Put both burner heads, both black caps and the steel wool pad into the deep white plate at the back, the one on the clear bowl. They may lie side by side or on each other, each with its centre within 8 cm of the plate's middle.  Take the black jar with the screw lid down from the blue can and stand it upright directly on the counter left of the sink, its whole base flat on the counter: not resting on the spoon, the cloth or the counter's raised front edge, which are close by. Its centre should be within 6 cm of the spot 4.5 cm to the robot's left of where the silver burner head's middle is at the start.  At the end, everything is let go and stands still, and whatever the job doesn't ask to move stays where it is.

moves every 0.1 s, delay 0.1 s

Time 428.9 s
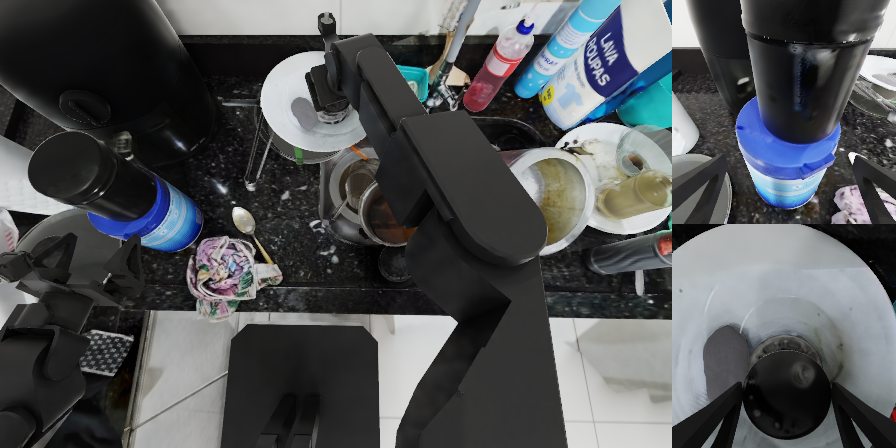C575 R494632355479590537592506538068e532565267 L407612274500534594600499500099e357621179

R491509505500503504490
R490509503500502504490
R491508501500502504490
R492508501500501504490
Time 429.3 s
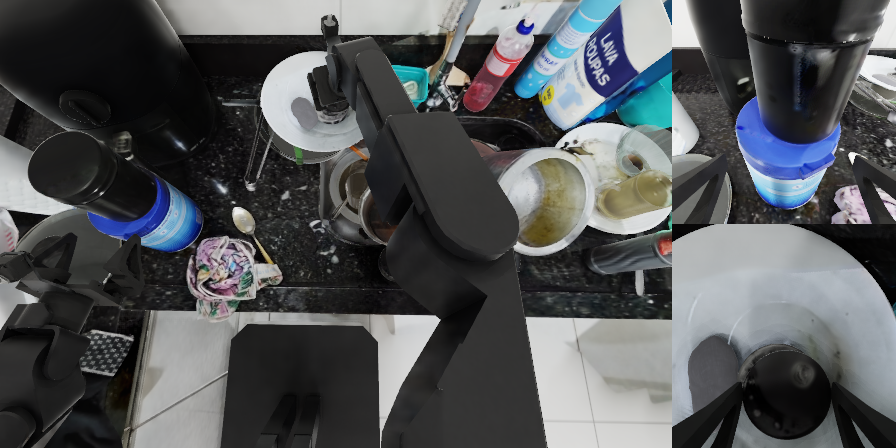C575 R494635357480590538594506535068e527566268 L407612274500534594600499500099e357621179

R491508500500500504490
R491508500499501503490
R490506499499501503490
R491503500500501503514
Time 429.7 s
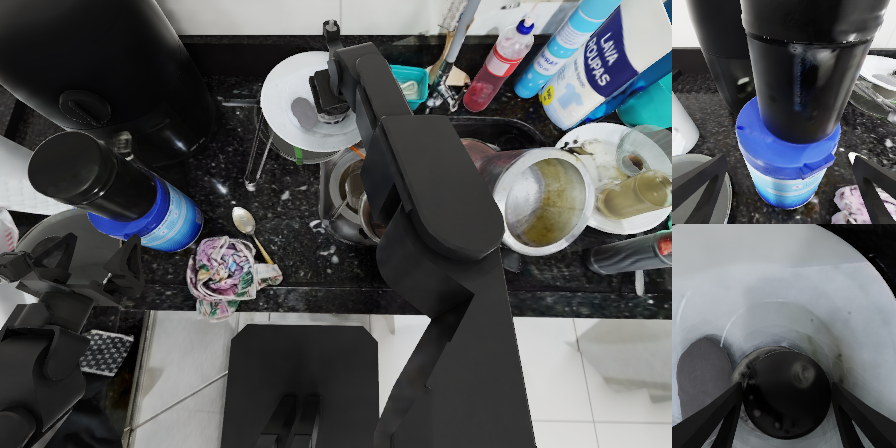C575 R494637357479590538594507534068e525567268 L407612274500534594600499500099e357621179

R491501499500500503512
R491501499500500503511
R491501499500500503500
R491501499500500503500
